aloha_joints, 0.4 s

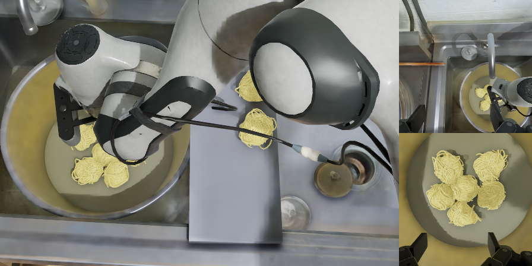R joints 24 52 25 -106 -42 144 -25, 388 145 -96, 1 -7 -100, 97 22 0, 86. L joints 3 -63 6 -161 3 124 8, 350 355 385, 46 0 -89, -3 -100 -2, 90. Camera -39 -14 950, 38 1 -92, 3 -100 0
[0.049, -1.101, 0.110, -2.802, 0.060, 2.173, 0.134, 1.00, 0.425, 0.906, 0.434, -1.850, -0.742, 2.516, -0.436, 0.96]

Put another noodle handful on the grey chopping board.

[0.049, -1.101, 0.110, -2.802, 0.060, 2.173, 0.134, 1.00, 0.456, 0.996, 0.412, -1.770, -0.759, 2.507, -0.467, 0.96]
